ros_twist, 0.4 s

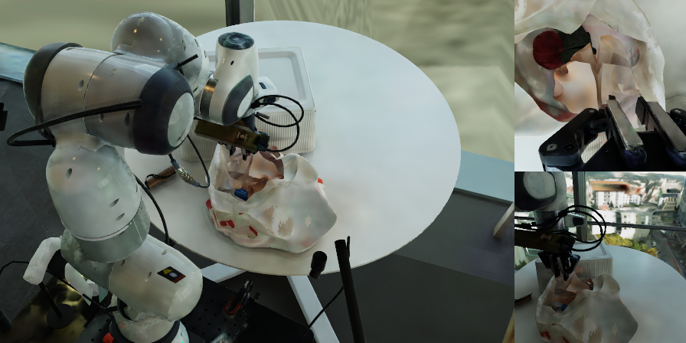R 444 65 182, 4 1 -100, -16 99 0, 25. Camera -307 -410 1200, 55 31 -77, 50 -87 1

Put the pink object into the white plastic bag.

twist: {linear: {x: -0.005, y: -0.004, z: -0.027}, angular: {x: 0.01, y: 0.04, z: 0.00}}
gripper: {position: 0.000}
